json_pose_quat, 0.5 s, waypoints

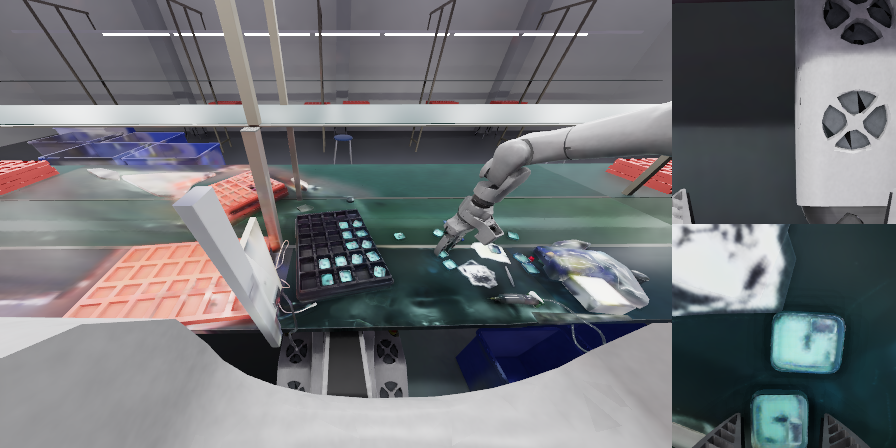R 279 -389 27, 14 7 -99, -41 91 1, 47. L -176 288 -242, 37 0 -93, 0 -100 0, 118. Base. Camera -229 24 564, 78 0 -63, 0 -100 0
{"right": {"position": [0.279, -0.389, 0.027], "rotation": [0.074, -0.210, 0.975, 0.019], "gripper": 0.047}, "left": {"position": [-0.176, 0.288, -0.242], "rotation": [0.000, -0.982, 0.001, -0.187], "gripper": 0.118}, "base": [0.000, 0.000, 0.000]}

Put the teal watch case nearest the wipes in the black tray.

{"right": {"position": [0.280, -0.389, 0.023], "rotation": [0.074, -0.212, 0.974, 0.019], "gripper": 0.042}, "left": {"position": [-0.177, 0.287, -0.241], "rotation": [0.001, -0.983, -0.001, -0.186]}, "base": [-0.001, 0.000, 0.000]}
